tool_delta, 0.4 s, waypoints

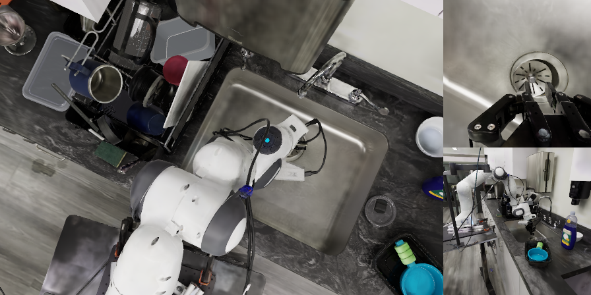R 210 1394 215, 29 95 11, -96 28 9, 28. Camera 1304, 0 99 15, 100 0 0

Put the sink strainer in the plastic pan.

R491501515503497500499
